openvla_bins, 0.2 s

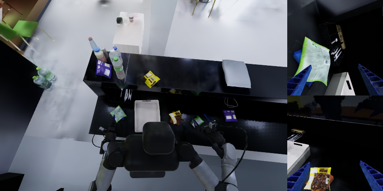R 463 180 987, -36 -73 58, 93 -32 17, 103. L -287 218 1129, -8 -76 65, 28 -64 -71, 103. Camera 1281, 1 -36 -93

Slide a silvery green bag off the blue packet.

128 128 128 128 128 128 255 141 145 135 120 148 82 255
